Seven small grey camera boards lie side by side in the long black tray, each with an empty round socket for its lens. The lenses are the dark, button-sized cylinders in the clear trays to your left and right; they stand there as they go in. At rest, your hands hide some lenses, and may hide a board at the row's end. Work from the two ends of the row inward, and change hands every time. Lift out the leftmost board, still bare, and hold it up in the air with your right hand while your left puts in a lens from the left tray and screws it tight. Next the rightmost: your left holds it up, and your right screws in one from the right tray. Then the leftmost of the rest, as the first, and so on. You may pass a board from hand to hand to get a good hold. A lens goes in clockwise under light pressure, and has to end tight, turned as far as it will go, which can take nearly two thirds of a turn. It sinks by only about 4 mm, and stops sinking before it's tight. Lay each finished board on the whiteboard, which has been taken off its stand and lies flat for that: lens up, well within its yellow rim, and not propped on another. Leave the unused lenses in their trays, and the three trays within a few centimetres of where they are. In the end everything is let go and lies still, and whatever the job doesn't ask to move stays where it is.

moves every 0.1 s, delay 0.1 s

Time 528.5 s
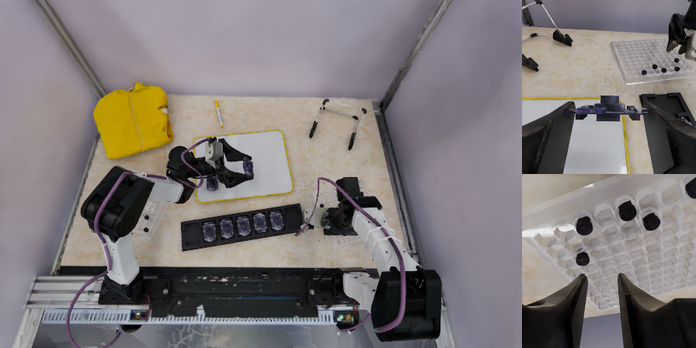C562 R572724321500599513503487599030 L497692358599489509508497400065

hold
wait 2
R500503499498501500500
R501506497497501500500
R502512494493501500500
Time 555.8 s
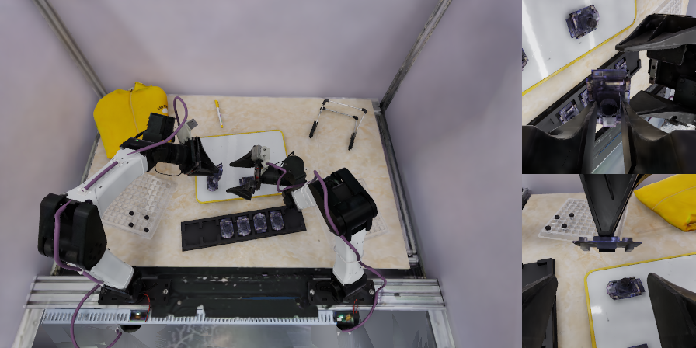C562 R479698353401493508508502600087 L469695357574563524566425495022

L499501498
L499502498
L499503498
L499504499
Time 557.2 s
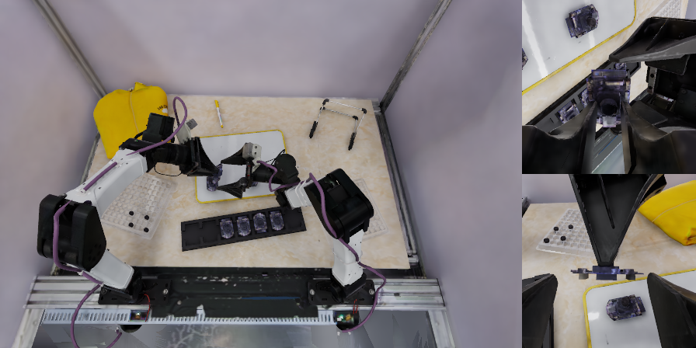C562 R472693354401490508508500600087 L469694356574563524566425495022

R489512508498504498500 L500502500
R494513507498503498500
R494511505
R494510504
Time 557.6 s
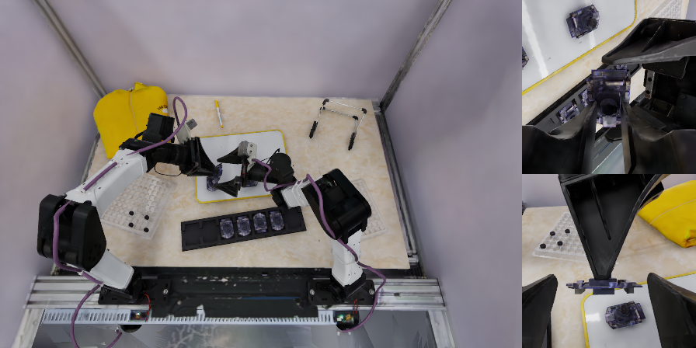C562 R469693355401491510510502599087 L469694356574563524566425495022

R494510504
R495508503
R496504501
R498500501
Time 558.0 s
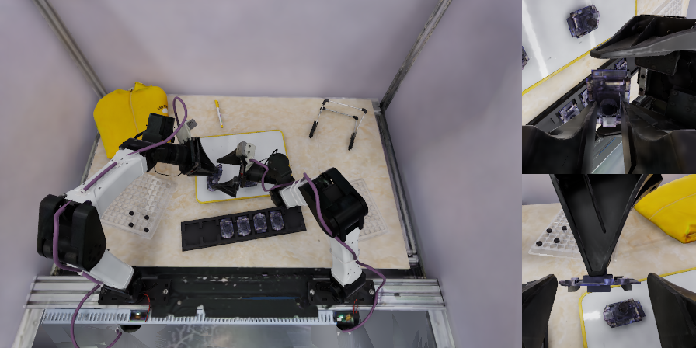C562 R468696356401492512511503599087 L469694356574563524566425495022

R499498500
hold
hold
hold
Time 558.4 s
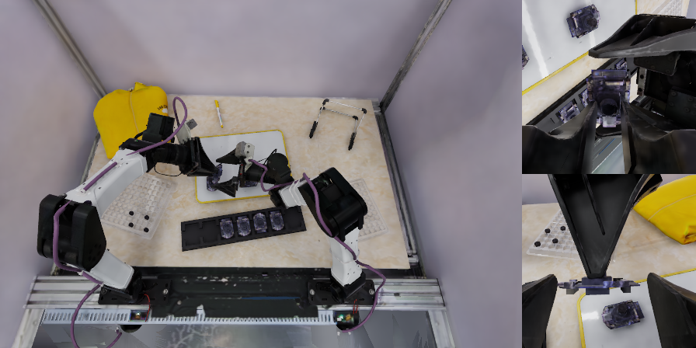C562 R468696356401492512512502599087 L469694356574563524566425495022

R500500500500500500460
R500500499500500500460
R500500499500500500460
R501500500500500500460
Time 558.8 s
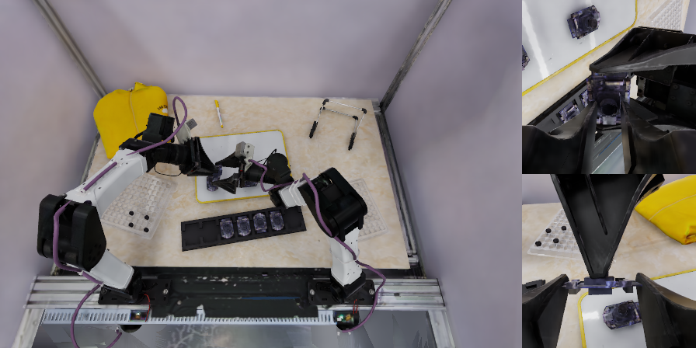C562 R468696356401492511511502599065 L469694357573563524566425495022

R501500500500500500460
R501500500500500500460
R501499500
R501500500
R501500500
hold
L500501499500500500525
L500500499500500500525
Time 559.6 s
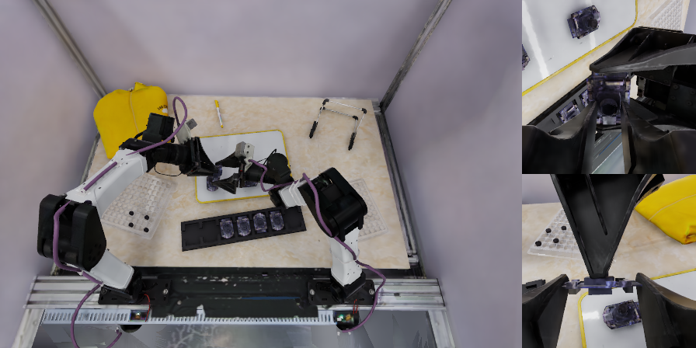C562 R468696356401492511511502599065 L469695357573563524566425495022

L500500499500500500523
hold
hold
hold
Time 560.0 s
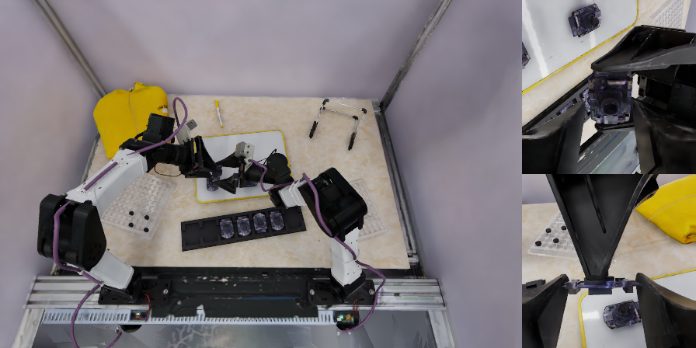C562 R468696356401492511511502599065 L469695356573564524566425496046

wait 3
L498496501
L495494501
L489489501
L484484502
L479479502501499500500
L478473503502499499500
L472477498499491500500
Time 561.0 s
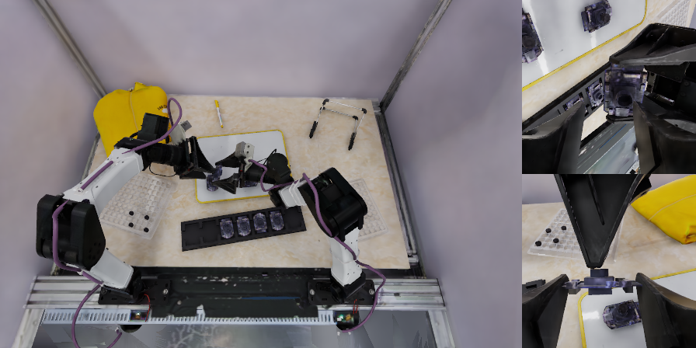C562 R468696356401492511511502599065 L464696356571566523568427501046

L466484493495484501500
L456497484488471504484
L448512478481460507484
L439526474474449510489
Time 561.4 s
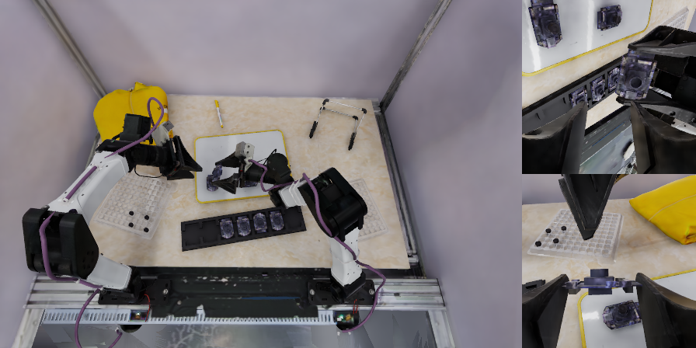C562 R468696356401492511511502599065 L453693354566569530568428517036

L433532474471441511500
L429535473468436512500
L427537471467434513500
L429539471467435513500
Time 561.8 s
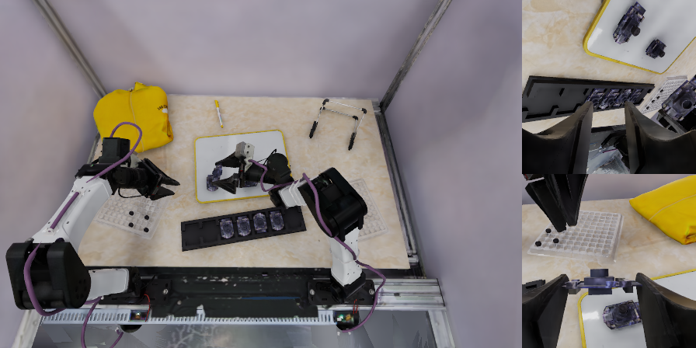C562 R468696356401492511511502599065 L435703345539584537550447568030

L431541470467437513500
L439540471471445512500
L446537473474451512500
L460533478480464509500
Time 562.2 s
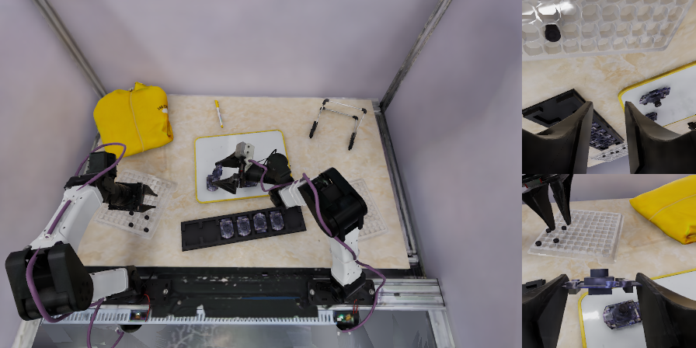C562 R468696356401492511511502599065 L417714338512596524506475597030

L471528483485474507500
L481519488491484506500
L487513494495491505500
L490507498497494504500
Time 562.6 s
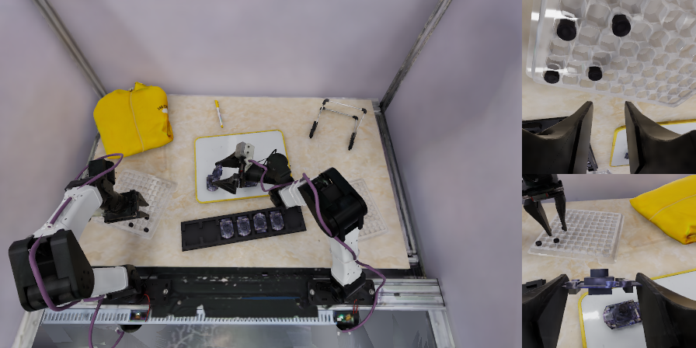C562 R468696356401492511511502599065 L410722334503599512483489598030

L491505499498496504500
L492504498498497503500
L492503498498497503500
L493503497498498503500
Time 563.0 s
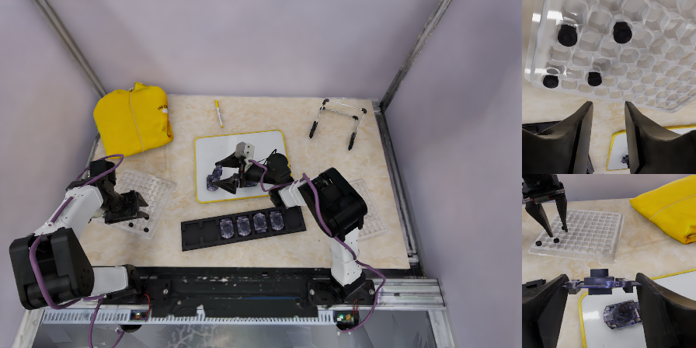C562 R468696356401492511511502599065 L410723334502599511481489598030

L493502497498498503500
L494502497498498503500
L496502498498498502500
L498501498
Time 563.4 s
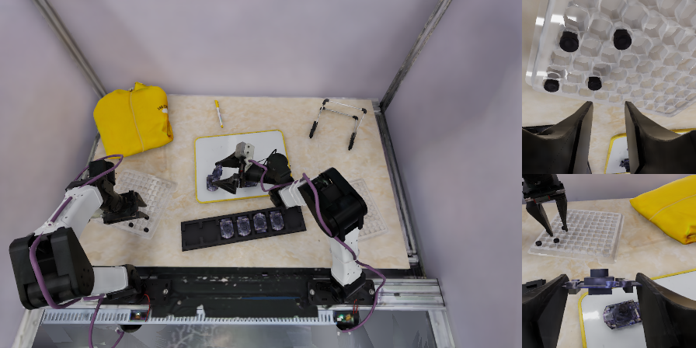C562 R468696356401492511511502599065 L408724334500599511480489597030

L499501498
hold
hold
hold
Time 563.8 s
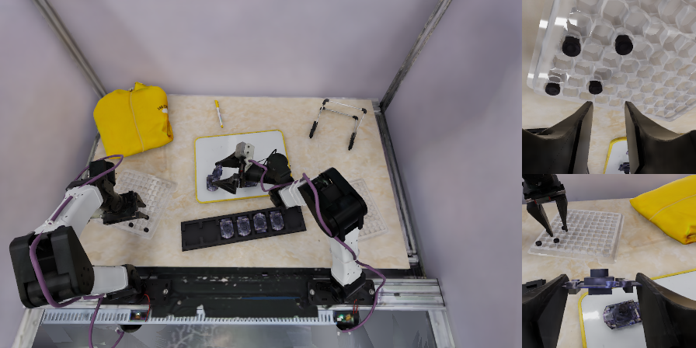C562 R468696356401492511511502599065 L408724334499600510479490597030

hold
L501502499499501499500
L501505498498501499500
L502510496495501498500
L503514494493501498500
L503514494493501498500
L502512495494501498500
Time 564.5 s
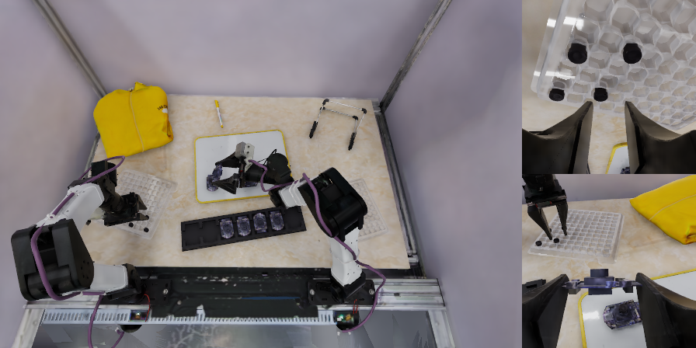C562 R468696356401492511511502599065 L408727333500600504479496598030

L502507497497501499500
L502503499
hold
hold
